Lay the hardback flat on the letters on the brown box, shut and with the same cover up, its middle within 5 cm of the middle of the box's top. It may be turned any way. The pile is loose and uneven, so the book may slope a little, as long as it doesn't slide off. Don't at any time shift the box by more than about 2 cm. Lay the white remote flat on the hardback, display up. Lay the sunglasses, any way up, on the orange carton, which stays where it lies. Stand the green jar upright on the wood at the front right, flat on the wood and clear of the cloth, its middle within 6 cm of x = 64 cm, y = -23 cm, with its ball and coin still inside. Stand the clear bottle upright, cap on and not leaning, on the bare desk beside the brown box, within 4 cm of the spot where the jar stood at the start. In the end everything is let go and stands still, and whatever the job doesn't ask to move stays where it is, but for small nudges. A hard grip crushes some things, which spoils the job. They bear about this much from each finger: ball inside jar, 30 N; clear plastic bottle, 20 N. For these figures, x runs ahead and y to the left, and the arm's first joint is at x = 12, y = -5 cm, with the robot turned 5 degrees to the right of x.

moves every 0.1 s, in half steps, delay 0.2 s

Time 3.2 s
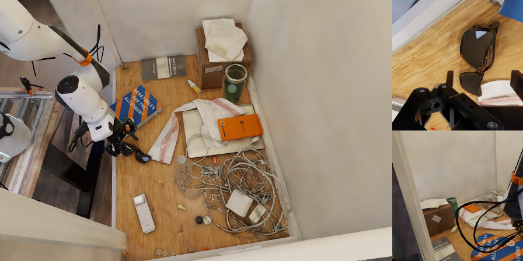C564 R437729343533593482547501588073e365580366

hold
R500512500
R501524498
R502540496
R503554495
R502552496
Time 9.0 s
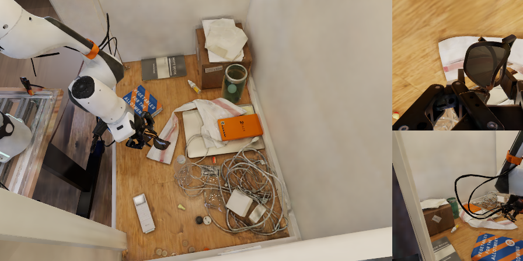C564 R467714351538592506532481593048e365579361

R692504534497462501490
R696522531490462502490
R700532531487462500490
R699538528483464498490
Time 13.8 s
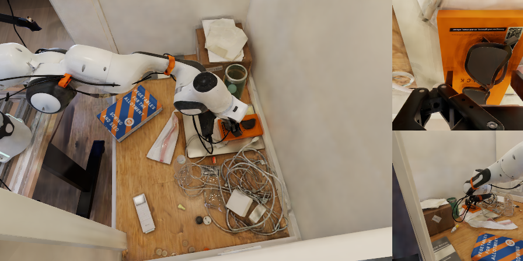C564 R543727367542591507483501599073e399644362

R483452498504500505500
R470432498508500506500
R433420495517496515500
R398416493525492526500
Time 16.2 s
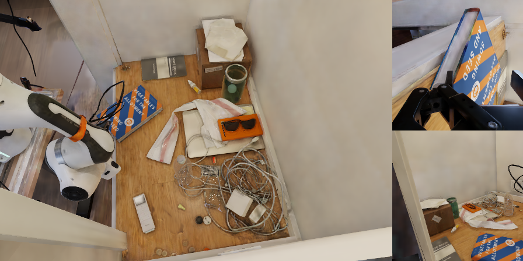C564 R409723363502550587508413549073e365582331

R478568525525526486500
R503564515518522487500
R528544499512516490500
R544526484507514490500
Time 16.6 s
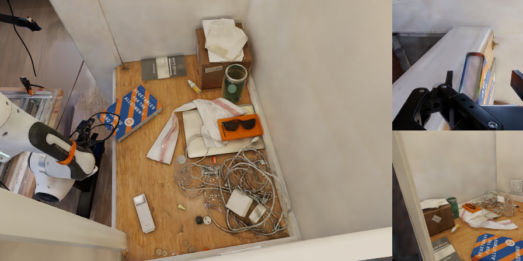C564 R394732372512538592508407537073e369588326

R555514476505512494500
R560508470504512493500
R560506470503512495500
R559506469503514495500
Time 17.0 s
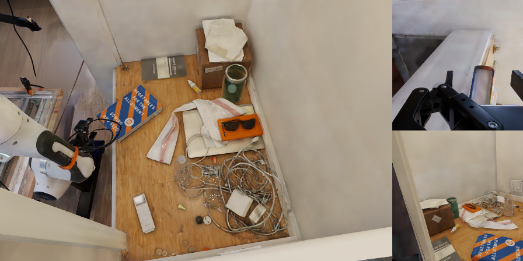C564 R393734374514536592507407535073e372591323

R550508472505512496500
R536510478504508497500
R521510486
R509508496
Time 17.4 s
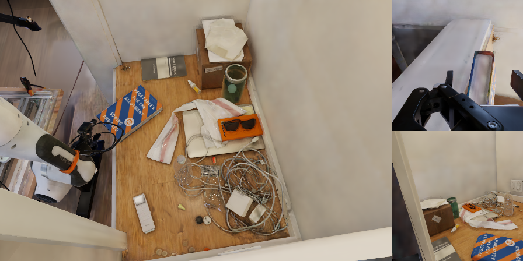C564 R399734370519534592507406534073e373592322

hold
hold
R498496504
R499496502
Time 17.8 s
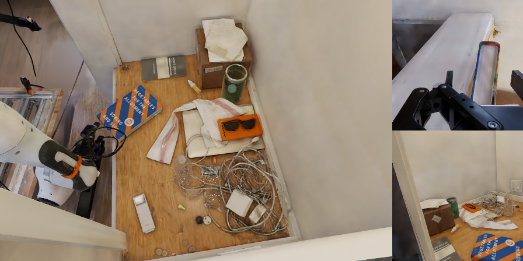C564 R400735370520533592507406533073e374595321

R499496502
R499496502
R499496502
R499496502
R499496502
R498496499
R499496497
R497496496
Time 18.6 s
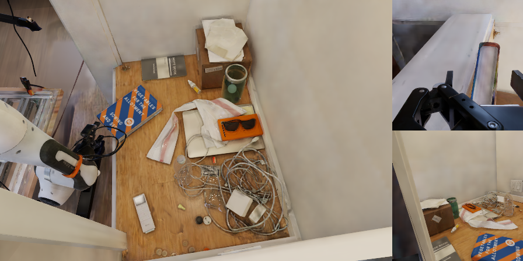C564 R400735370519533592507406533073e374594321

R496498498
R496498500
R496500500
R496500498
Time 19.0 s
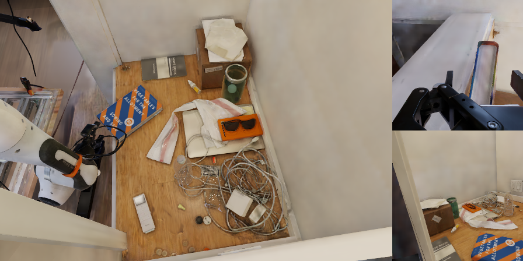C564 R400735370519534592506406533073e374594321

hold
hold
hold
hold
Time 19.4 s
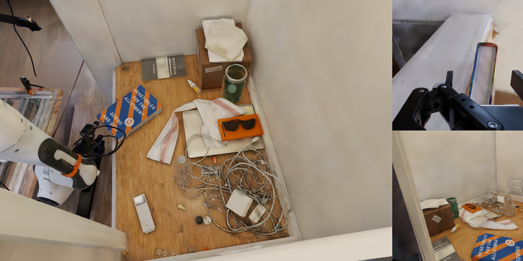C564 R400735370520534592507406533073e374594322

hold
R502502510
R503502520
R506502537
R509502552
R509504561
R508504563
R508502554
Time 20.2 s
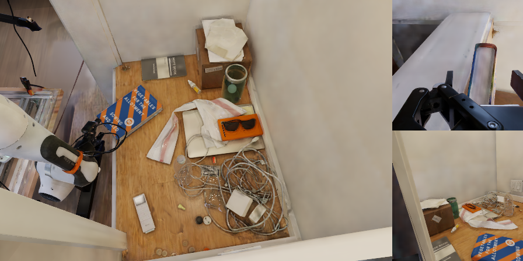C564 R401735377520533592508406532073e375594324

R506502546
R506502532
R505502525
R503502515
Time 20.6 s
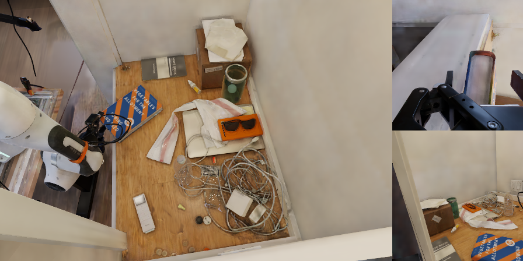C564 R402735383519534592509406533073e376594327

R502502510
R501502507
R501502507
R502500505
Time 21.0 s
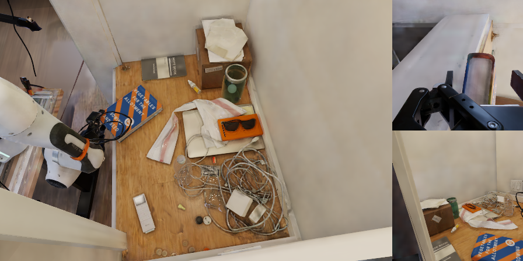C564 R403735384519534592509406533073e376594327

hold
R502500501499500497460
R501500498500502500460
R501500498500502500460
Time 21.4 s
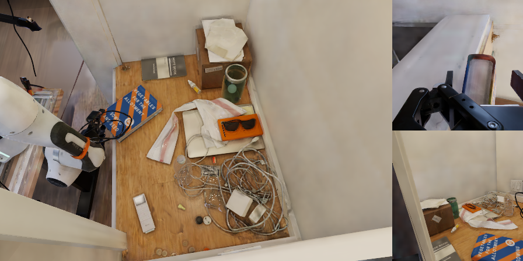C564 R403735385519534592507406534064e376593327

R501498498500502500460
R502496501501500498460
R503494499503500499460
R503496499503500499460
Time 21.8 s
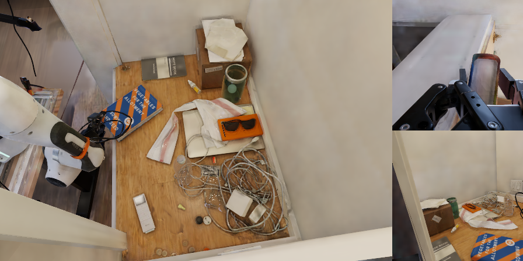C564 R402735385519535592507406534044e376593327

R503496499503500499460
R503496499
R503496499
hold
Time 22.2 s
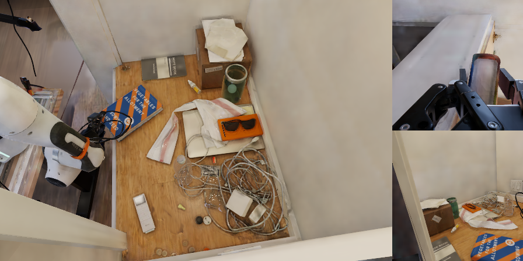C564 R403735385520535592507406534044e376593327

hold
R500490500
R500480500503500499490
R500456500510498498490
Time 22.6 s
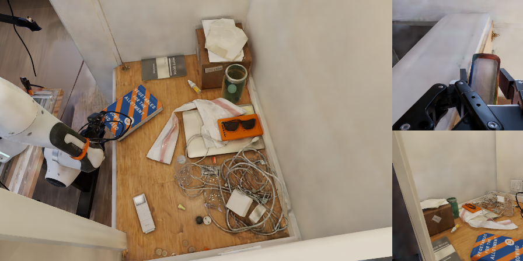C564 R403735385520534592507406533043e375593327

R497432501517498498490
R496412500524498497460
R491402500529500497462
R489410499528500499466
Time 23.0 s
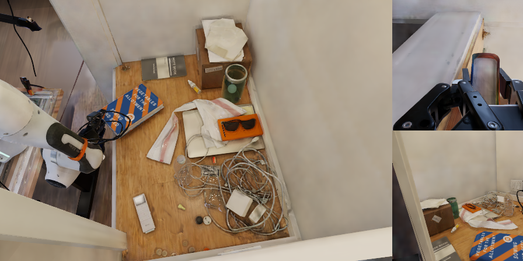C564 R404728385521526594504404526034e374592326

R488416501526498498468
R490434502521498499468
R492452503514498498468
R492466503509498500490
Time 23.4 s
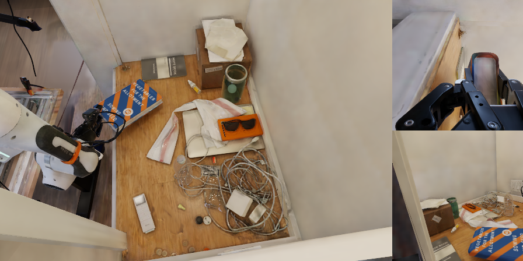C564 R404718384522516596503401516032e370589324

R494472504509498500490
R494472504507498499490
R494472504507498499490
R495478502
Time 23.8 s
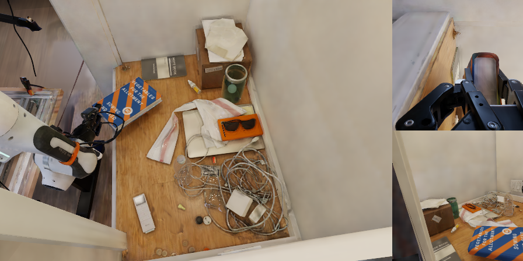C564 R403717385521515597503401514032e370589324

R496484498
R498492499
hold
hold
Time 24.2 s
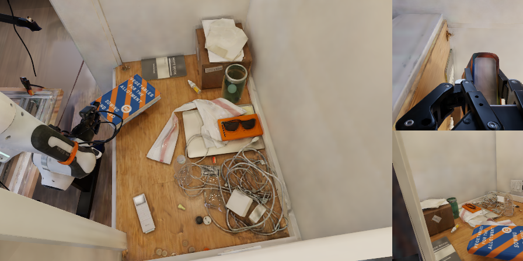C564 R403714385521512597502401512032e369588324

hold
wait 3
R511484510507502499490
R522466518515506497490
R548442538520508497490
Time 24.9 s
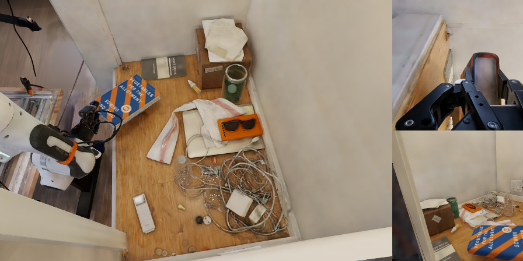C564 R403713385521510597502401510032e369587325

R572428553521510495490
R597424570513510496490
R613422583508508497490
R620426591503506499490
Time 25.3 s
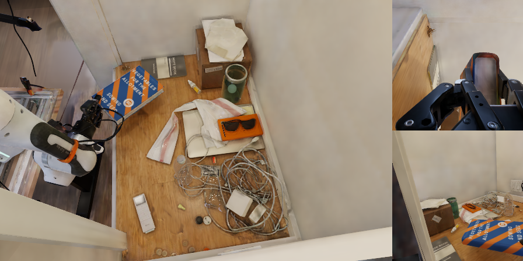C564 R410704391525501597501400501032e368586327

R623428597498506499490
R624436600496510500490
R625444598495512502490
R626448596495516502490
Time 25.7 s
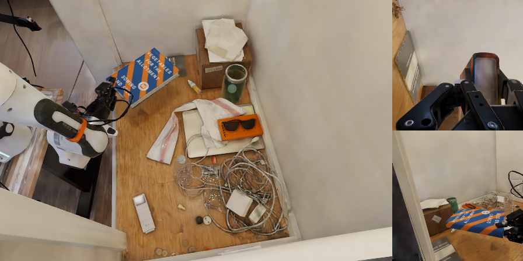C564 R428691406529498596499400498032e366582336

R627450595496520503490
R631450595496522503490
R631452595496524503490
R635456596496528503490
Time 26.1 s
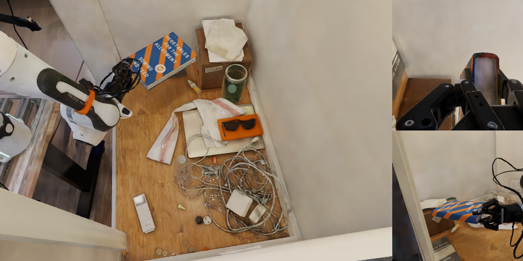C564 R443684418535498594499400499032e365579343

R638460596498530504490
R641470597498532504490
R645482599500534504490
R648498601500536504490
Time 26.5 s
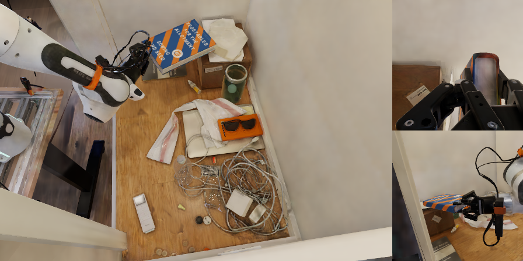C564 R461676432547499588498400500032e366579349

R652514603499538502490
R650528602499538502490
R651538600498536504490
R637542593504532506490
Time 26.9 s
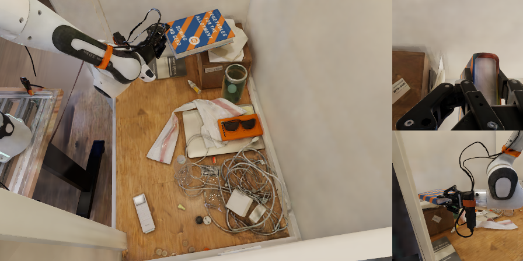C564 R479670445562498579498400499032e371583356

R627542586508526511490
R602548568511520513490
R584554555512514515490
R560564540509510514490
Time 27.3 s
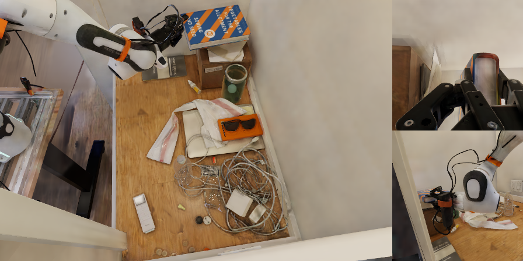C564 R496671458572496570500400493032e380594362

R543570529505508512490
R528570524502506510490
R521566520500504509490e538558497
R516556517499504506490e532552494
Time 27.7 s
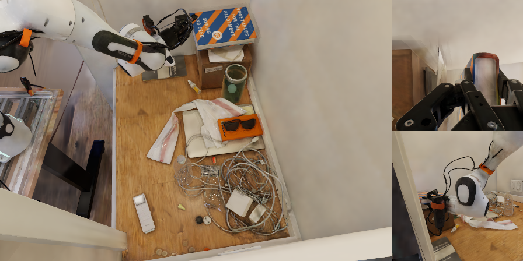C564 R501676460573495568503401490032e385600364

R512548515497504505490
R511540513
R511532510
R508528511
